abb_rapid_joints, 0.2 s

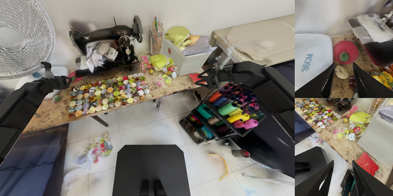R joints -24 46 24 -86 -54 47 48, 555 -241 100, 36 64 -69, 87 -49 0, 48. L joints 11 -49 -11 72 50 -6 -28, 608 506 46, 80 1 -60, 1 -100 0, 45. Torso joints 66. Base. Camera 217 24 500, 50 0 -87, 0 -100 0
T_ROB_R: MoveAbsJ [-24.0,46.2,24.4,-86.3,-53.9,46.8,48.1], vmax, fine, tool0;
T_ROB_R: g_MoveTo 47.9;
T_ROB_L: MoveAbsJ [11.5,-49.1,-10.7,72.0,49.9,-6.2,-28.3], vmax, fine, tool0;
T_ROB_L: g_MoveTo 45.4;
Set_torso [66.1];
Set_base [0.0,0.0,0.0];

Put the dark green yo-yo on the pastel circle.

T_ROB_R: g_MoveTo 48.9;
T_ROB_L: MoveAbsJ [15.2,-48.1,-12.5,67.6,49.1,-8.1,-27.2], vmax, fine, tool0;
T_ROB_L: g_MoveTo 46.0;
